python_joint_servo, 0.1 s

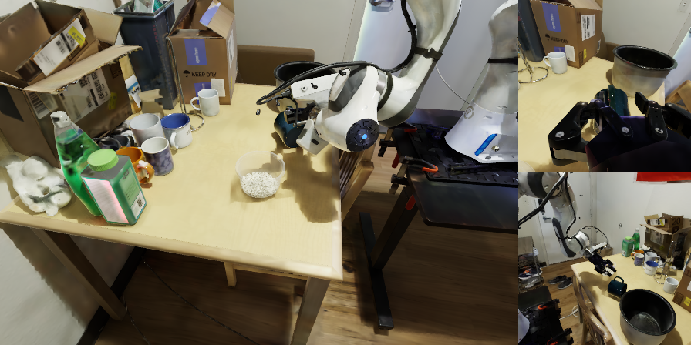R joints 14 30 13 -123 -80 101 -32, 545 15 152, 34 -87 -35, -92 -39 8, 56. Camera 577 784 590, 9 -73 -68, -99 -12 0
arm.servo_j([0.245, 0.529, 0.223, -2.153, -1.400, 1.757, -0.562])
arm.gripper.move(0.056)

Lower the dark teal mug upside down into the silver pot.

arm.servo_j([0.303, 0.624, 0.197, -2.116, -1.461, 1.667, -0.489])
